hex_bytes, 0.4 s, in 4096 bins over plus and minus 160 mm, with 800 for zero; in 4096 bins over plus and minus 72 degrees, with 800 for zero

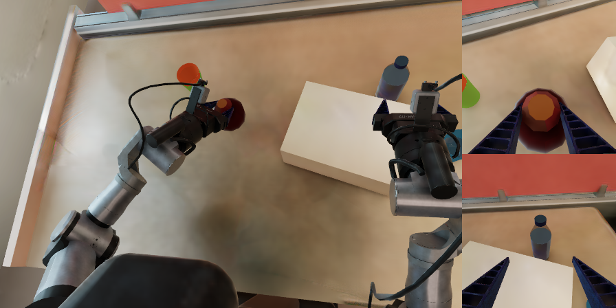R 233 747 344, 10 43 90, 99 1 -11, 92. L -228 848 436, 44 58 68, 85 -4 -52, 52. Camera 993, -23 92 31, 97 24 0

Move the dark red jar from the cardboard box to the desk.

80080080080080080018C5544AD72987581D802E46
